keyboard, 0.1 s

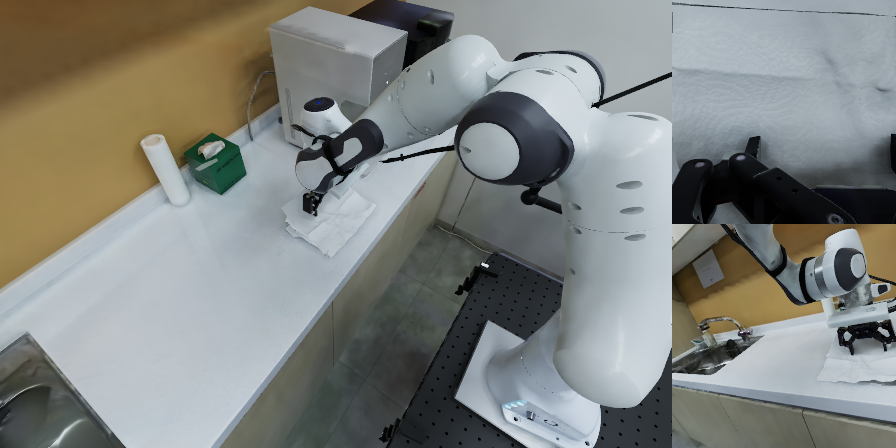R -36 730 658, 0 100 3, -58 3 -81, 84. Camera 738, 0 78 63, 100 0 0

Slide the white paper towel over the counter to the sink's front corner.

> w3 x1
